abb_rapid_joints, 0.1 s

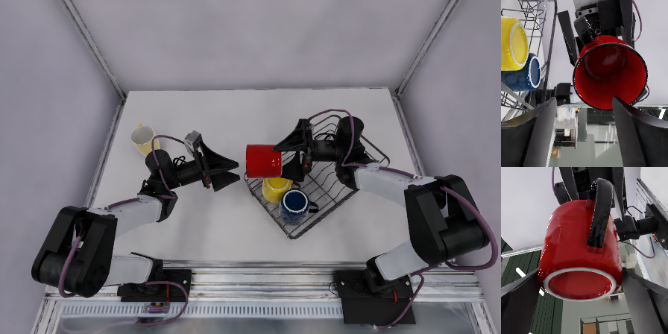R joints 18 91 43 40 -69 97, 261 -37 252, 3 100 -3, -23 -2 -97, 85. L joints -15 79 24 53 54 -89, 251 74 221, 36 -93 -1, 2 0 100, 59. Camera -113 13 858, 50 3 -86, 1 -100 -3
T_ROB_R: MoveAbsJ [17.8,90.8,43.4,40.5,-69.4,97.2], vmax, fine, tool0;
T_ROB_R: g_MoveTo 84.7;
T_ROB_L: MoveAbsJ [-15.2,78.7,23.7,53.4,53.9,-89.4], vmax, fine, tool0;
T_ROB_L: g_MoveTo 58.9;

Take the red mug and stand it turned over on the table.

T_ROB_R: MoveAbsJ [18.0,91.3,43.1,45.4,-71.3,98.5], vmax, fine, tool0;
T_ROB_R: g_MoveTo 44.1;
T_ROB_L: MoveAbsJ [-15.2,78.1,23.5,53.1,53.7,-89.4], vmax, fine, tool0;
T_ROB_L: g_MoveTo 59.1;
